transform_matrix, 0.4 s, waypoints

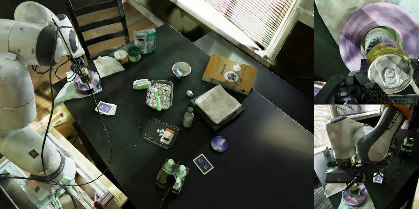R 434 353 139, 0 -1 -100, 80 59 0, 57. Camera 82 -510 1086, 40 34 -85, 64 -76 0
matrix: -0.594 0.805 0.005 0.434 0.805 0.594 -0.013 0.353 -0.013 -0.004 -1.000 0.139; gripper: 0.057

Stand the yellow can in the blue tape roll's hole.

matrix: -0.599 0.800 0.004 0.434 0.800 0.600 -0.012 0.352 -0.012 -0.004 -1.000 0.139; gripper: 0.070
